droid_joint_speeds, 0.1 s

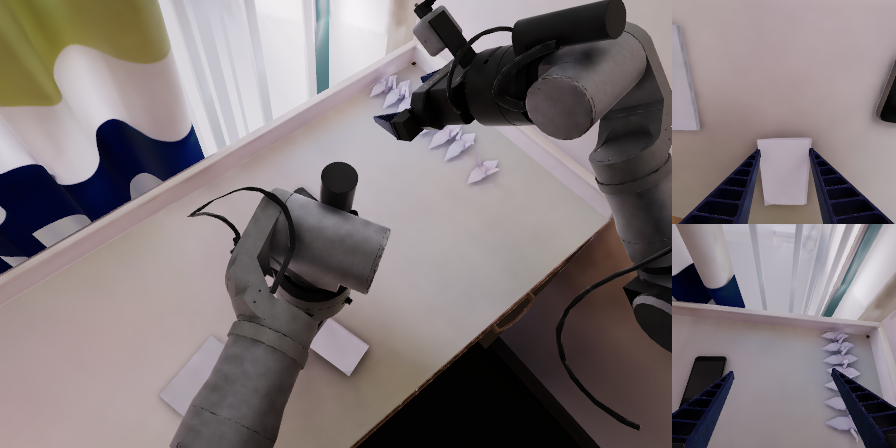R joints -27 -12 -9 -114 -14 80 -93, 534 -237 188, 80 10 -60, 13 -99 2, 103. L joints -60 22 -53 -77 48 90 14, 395 43 29, 11 4 -99, 29 -96 0, 51. Camera 197 157 713, 39 -31 -87, -62 -78 0

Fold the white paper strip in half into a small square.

[0.00, 0.00, 0.00, 0.00, 0.00, 0.00, 0.00, 0.00, 0.00, 0.02, -0.04, -0.08, -0.02, 0.00, -0.04, 0.58]
